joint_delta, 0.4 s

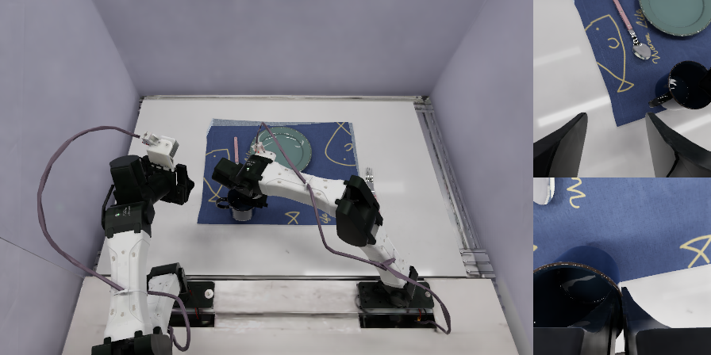R joints 62 129 116 -68 28 73, 254 87 100, 46 -9 -89, -23 -97 -1, 6. L joints 11 43 47 -38 27 13, 245 283 233, 80 -31 -51, -32 -95 8, 59. Camera -178 53 960, 51 0 -86, 0 -100 0

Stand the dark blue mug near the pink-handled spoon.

R506535489522549538494 L500500500500500500501
